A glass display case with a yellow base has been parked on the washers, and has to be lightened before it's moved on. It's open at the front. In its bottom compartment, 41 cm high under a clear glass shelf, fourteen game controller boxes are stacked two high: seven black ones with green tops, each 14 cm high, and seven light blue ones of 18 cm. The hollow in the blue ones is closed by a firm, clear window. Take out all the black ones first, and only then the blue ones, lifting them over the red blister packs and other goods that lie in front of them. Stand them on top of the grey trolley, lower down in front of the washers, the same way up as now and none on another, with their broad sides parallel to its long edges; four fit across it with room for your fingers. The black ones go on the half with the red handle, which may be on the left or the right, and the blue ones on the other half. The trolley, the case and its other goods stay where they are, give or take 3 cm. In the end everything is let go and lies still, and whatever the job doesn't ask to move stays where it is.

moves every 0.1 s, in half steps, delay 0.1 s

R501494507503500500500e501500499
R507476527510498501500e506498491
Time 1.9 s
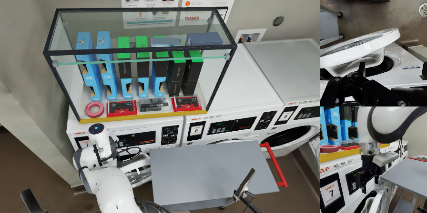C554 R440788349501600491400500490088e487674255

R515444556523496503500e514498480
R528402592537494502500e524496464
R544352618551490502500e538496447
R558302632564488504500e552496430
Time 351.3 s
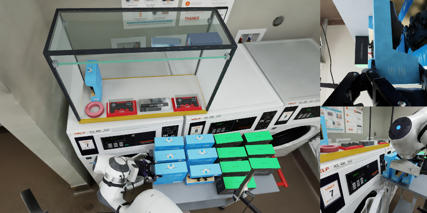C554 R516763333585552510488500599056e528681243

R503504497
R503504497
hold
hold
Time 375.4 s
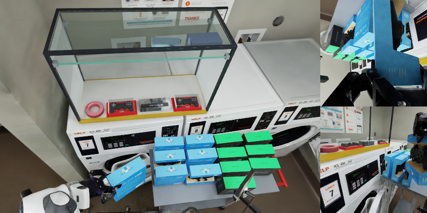C554 R467726309569559543443507582056e530682245

R552524453509526517490
R560532447510530515490
R551520460510522515490
R555524470511522514490
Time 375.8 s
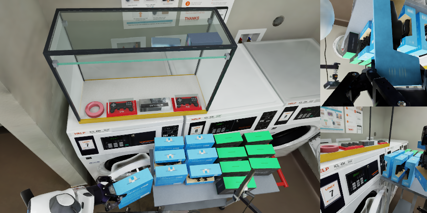C554 R474733302574558533454507589056e531683242

R561528475511524514490
R570536477510526513490
R578542489511526511490
R582544502511524508490
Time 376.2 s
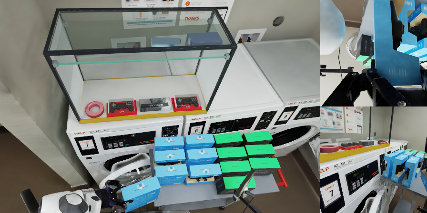C554 R482740298578557525465506594056e534684240

R582546511511524508490
R562532514511516511490
R558528529516512510490
R558528540517508508490e542534474
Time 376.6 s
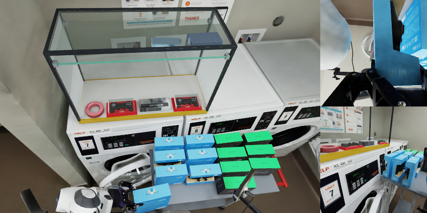C554 R494748297583554514478508597056e536686237

R564532549517510505490e539532474
R568538553517510505490
R568538556517508505490
R547524546516504507490
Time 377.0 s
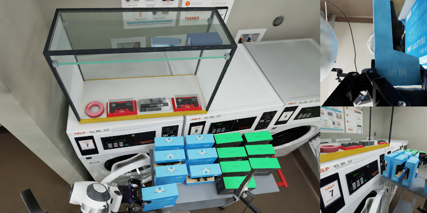C554 R504755302586551509485508599056e537687235

R540518542517502508490
R534512542517500508490
R527508541517498508490
R526508539517498508490
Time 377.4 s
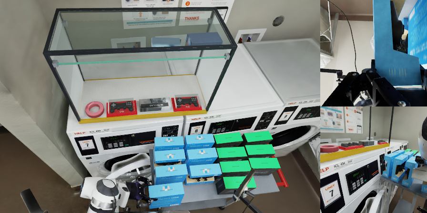C554 R511760305587549506489508599056e538688234

R523506537517498508490
R519504535517496508490
R516500535517496511490
R507496532517496511490
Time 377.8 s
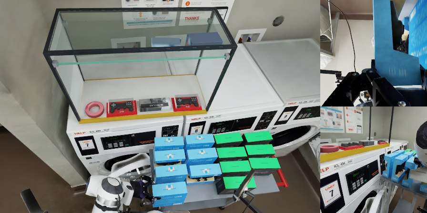C554 R515763307588548505490508599056e538688233

R506494531517496511490
R506494531517496511490
R510496532517496511490e544532495
R510498532516496510490e545534497
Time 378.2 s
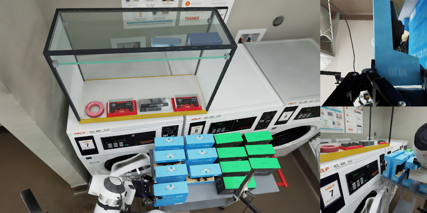C554 R516764308588548504491508599056e538688233

R507496530517494511490
R500492528517494511490
R495488528517494511490
R493488527517494511490
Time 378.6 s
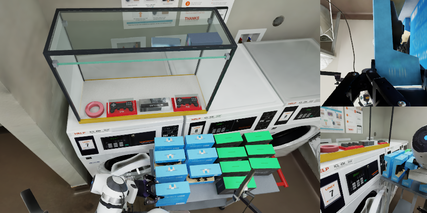C554 R519765308588548503492509599056e539689233

R492486528517494511490
R492486528518494510490
R492488523516494510490
R492492514510496510490
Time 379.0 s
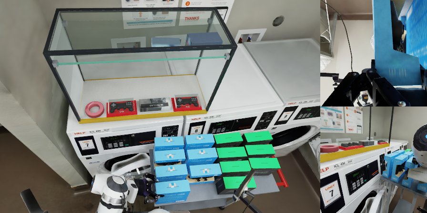C554 R518765310587549506490505599056e540690233

R494496506506498508490
hold
hold
R503498500
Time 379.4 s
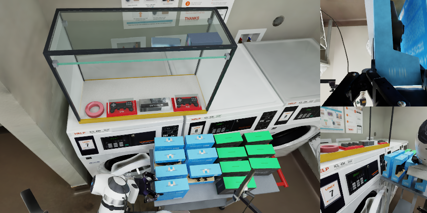C554 R517764312584553510488500599056e544693233

R504498499
R503498497
hold
hold
hold
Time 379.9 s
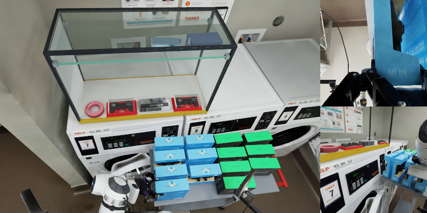C554 R518764312584553510488500599056e545693233

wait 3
R500506503
R501514501
R501514501
R503518503
R503522506
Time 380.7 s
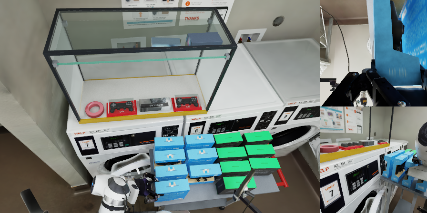C554 R518765311585551509489501599056e544692233

R501526507
R501528507
R501528504e503500511
R501522504e503500508
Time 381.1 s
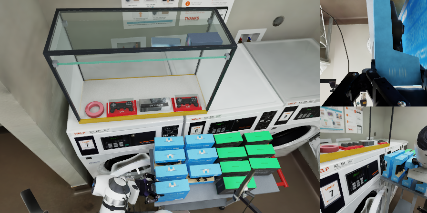C554 R519767311586551509489501599056e544692233

R499516504
R496510507
R496508507
R496508507
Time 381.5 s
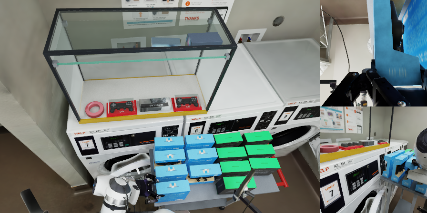C554 R519768311586551509489501599056e544692234

R494508506
R496508504
R497504503
hold
hold
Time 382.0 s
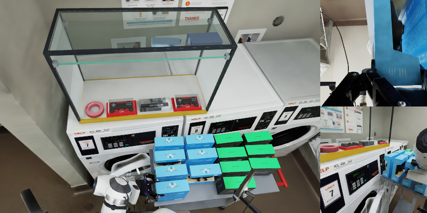C554 R519769312585552509489501599056e544692234

hold
R500502500500500500515
R500502500500500500515
R500500500500500500515
R500502500500500500512
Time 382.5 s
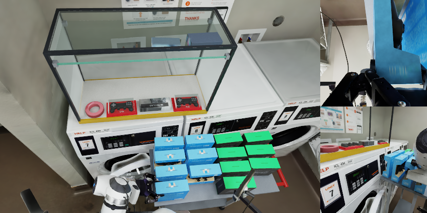C554 R519769312585551510489500599065e544692235

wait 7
R494498497
R489496497
R484492496
R480488495
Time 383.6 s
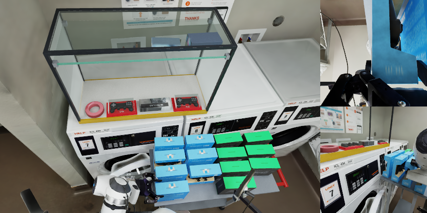C554 R518769312585551510488500599071e544692235

R477484495
R474482492
R472478489
R472476489e490490518
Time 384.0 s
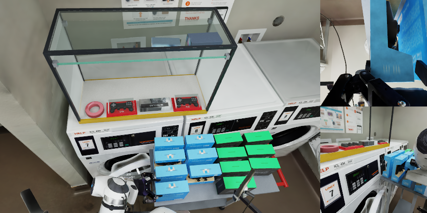C554 R516769313585551512487499599071e543691236

R470474488e490490518
R472472486
R469468486
R469466486
